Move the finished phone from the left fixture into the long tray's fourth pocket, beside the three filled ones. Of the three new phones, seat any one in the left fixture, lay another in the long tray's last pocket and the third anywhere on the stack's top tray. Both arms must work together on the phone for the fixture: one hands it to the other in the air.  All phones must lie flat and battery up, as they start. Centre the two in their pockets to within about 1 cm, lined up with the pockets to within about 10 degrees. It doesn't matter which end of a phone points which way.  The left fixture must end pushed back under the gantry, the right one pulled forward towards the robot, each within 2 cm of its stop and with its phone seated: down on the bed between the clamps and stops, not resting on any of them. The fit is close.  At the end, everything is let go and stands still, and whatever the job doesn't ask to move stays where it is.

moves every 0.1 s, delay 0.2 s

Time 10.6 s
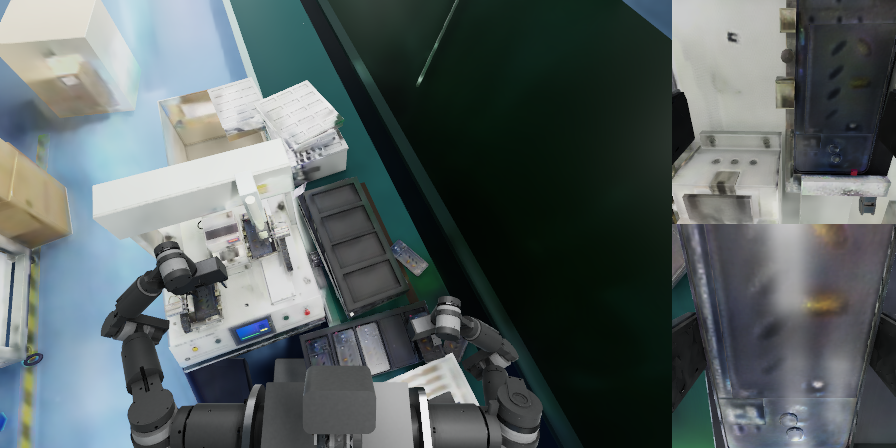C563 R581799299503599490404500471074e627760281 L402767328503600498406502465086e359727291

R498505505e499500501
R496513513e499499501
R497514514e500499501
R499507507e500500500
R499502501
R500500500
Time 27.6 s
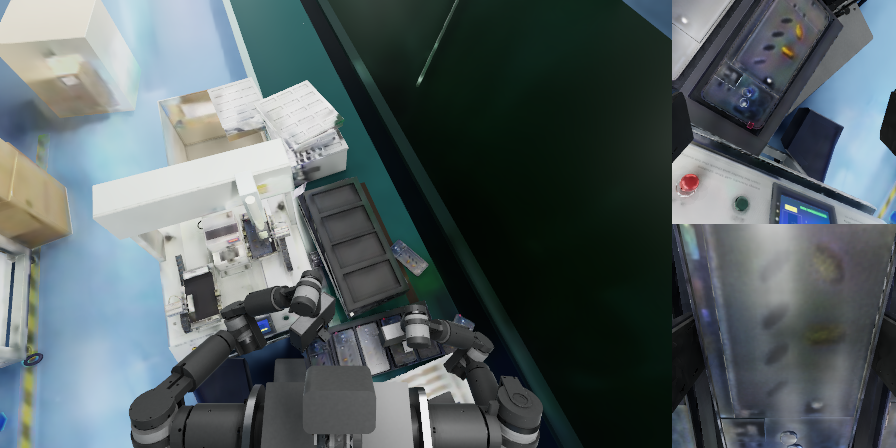C563 R559804294502599489404499472074e611762286 L487777287500593462441470425087e431739302

R500500500500500500507
hold
hold
hold
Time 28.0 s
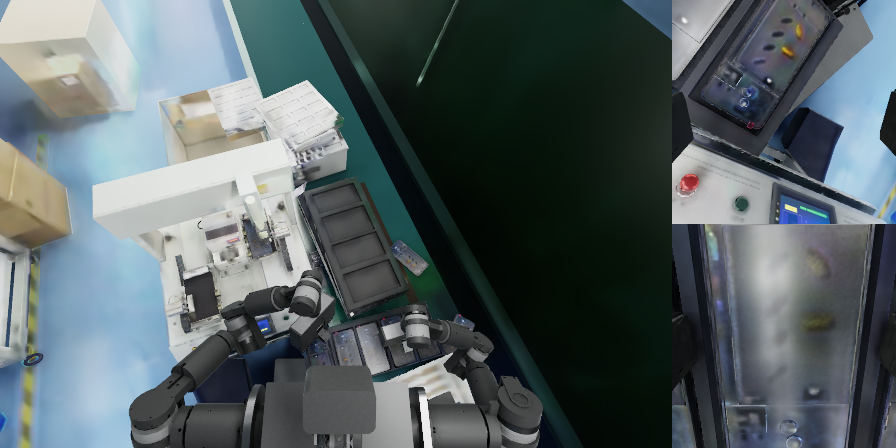C563 R559804294502599489404499472087e611762286 L487777287500593462441470425087e431739302

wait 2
R500491500
R500482500
R514474514504497505500
R528470526508494509500
R535468531509493510500
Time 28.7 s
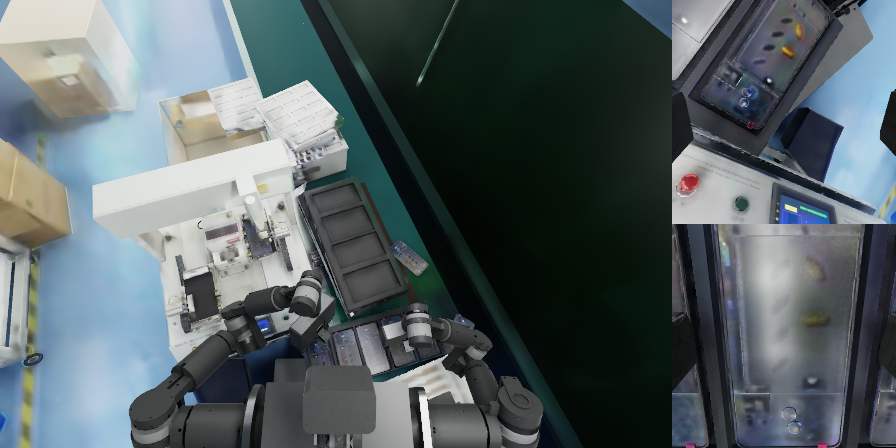C563 R561797296499600491405497469087e614760287 L487777287500593462441470425087e431739302

R535468531509492511500
R535468531509493511500
R536467531509494511500
R535467531509493511500
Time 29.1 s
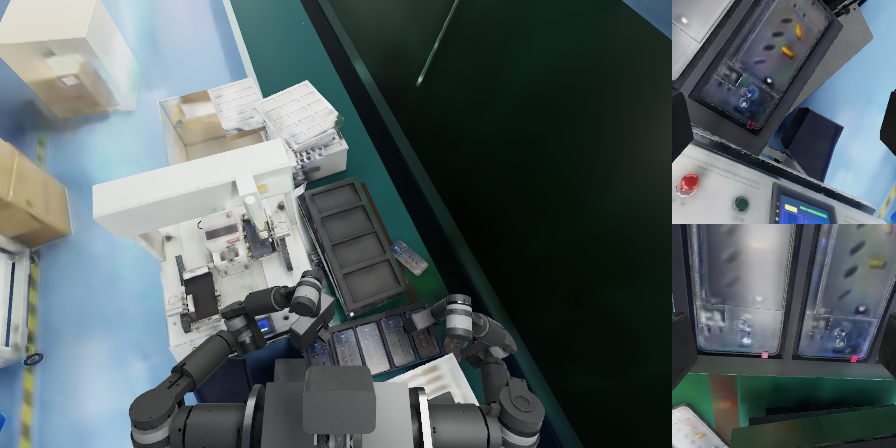C563 R575783310483599504411487456087e630755286 L487777287500593462441470425087e431739302

R535468531509493511500
R535467531509494511500
R535467530509494511500
R519481516505496506500
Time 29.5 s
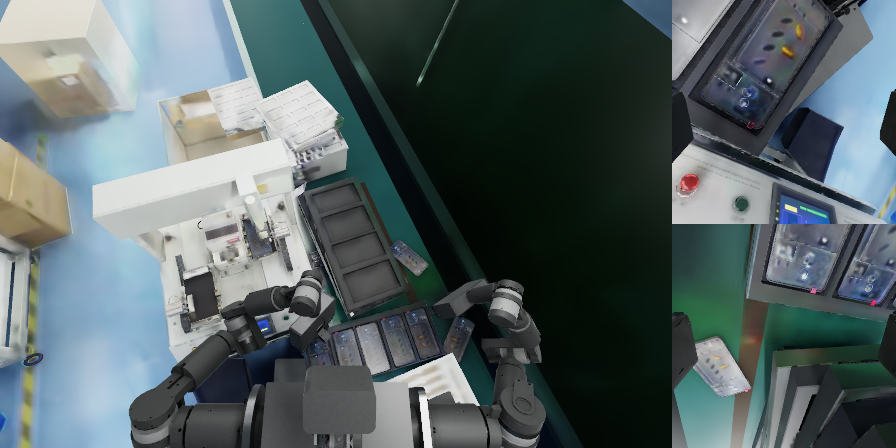C563 R592768325464592515421479442087e643749281 L487777287500593462441470425087e431739302

R504495503
hold
hold
hold
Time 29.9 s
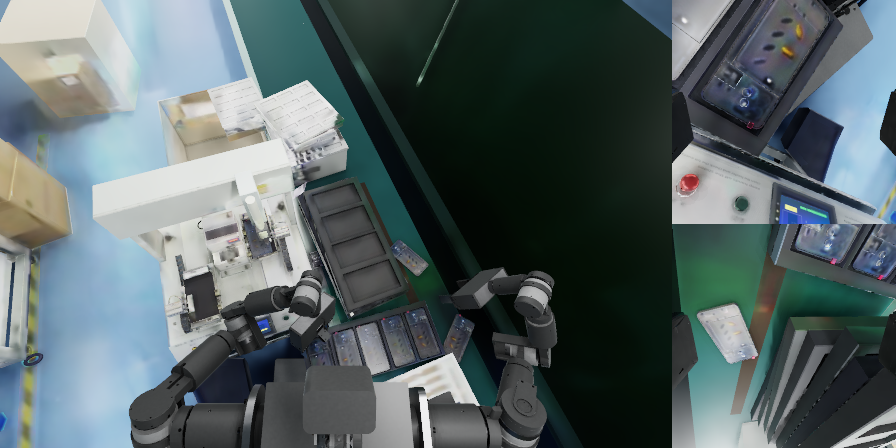C563 R596764328461590517423478440087e646748280 L487777287500593462441470425087e431739302

R497502504e499500501
R490506515500500503500e495502503
R482512529501499505500e491505505
R476519541503499506500e487506507
R474528549505499505500e484509507
R475537555506499503500e481510508
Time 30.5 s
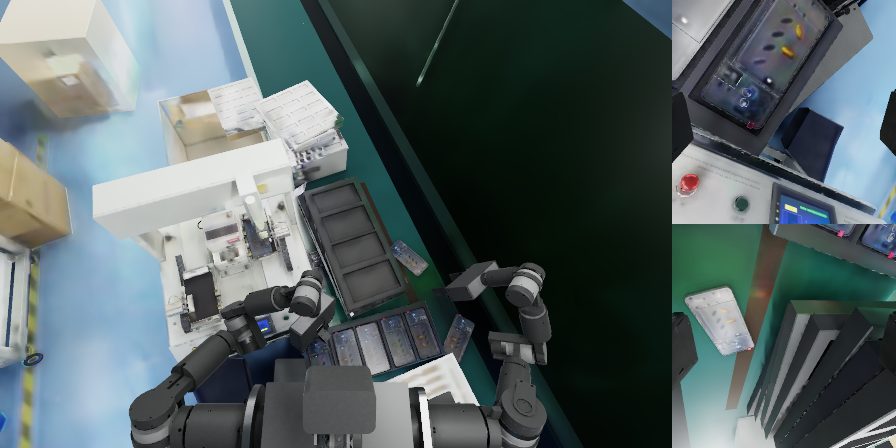C563 R589769340455587519425474439087e642749282 L487777287500593462441470425087e431739302

R478545557508499500500e479510508
R484549554509499497500e479510507
R489550548509498495500e479509506
R494549540509497493500e481508505
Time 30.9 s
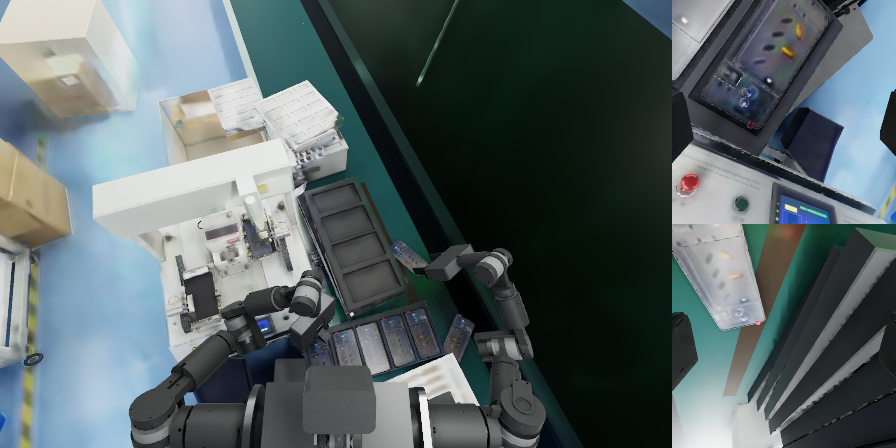C563 R580788364454584528427482435087e634753285 L487777287500593462441470425087e431739302

R496542532509497492500e484507503
R498532522507497493500e487505503
R499519512504497496500e492503502
R499506503e497501501
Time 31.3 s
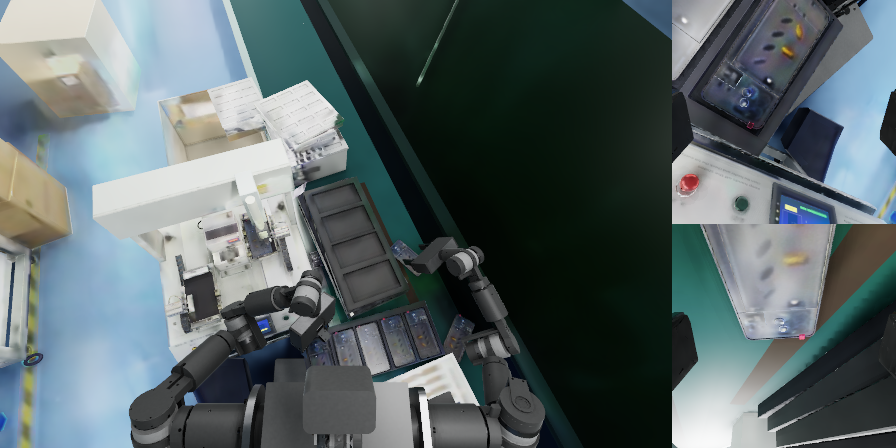C563 R578807378462585537429499430087e627756287 L487777287500593462441470425087e431739302

R500501500
hold
hold
hold
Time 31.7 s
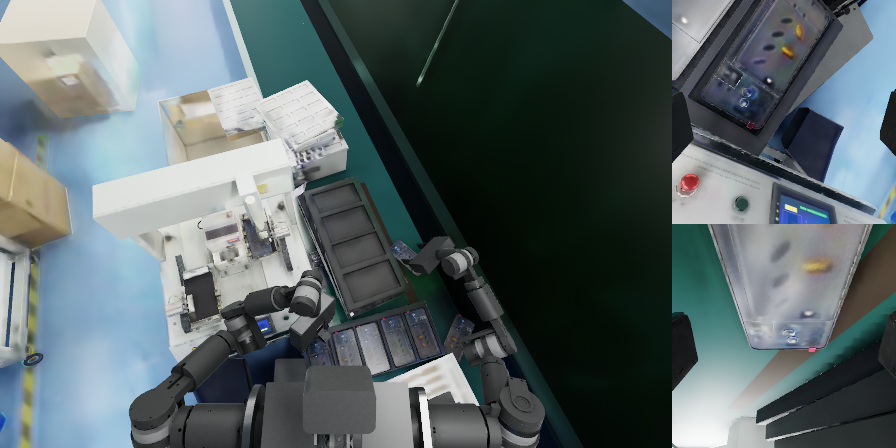C563 R578808379462585537430500429087e625757287 L487777287500593462441470425087e431739302

R498510503e496501501
R492530506e488504502
R491533505e487505501
R495516502e493502501
R499503500
hold
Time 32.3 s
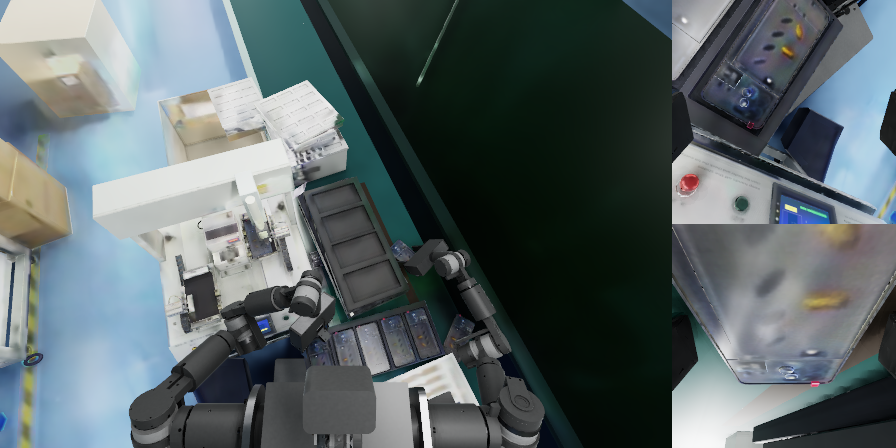C563 R575818380462585537430500429086e623758287 L487777287500593462441470425087e431739302

hold
hold
R500500500500499500460
R500500500500499499460
R500500500500500500460
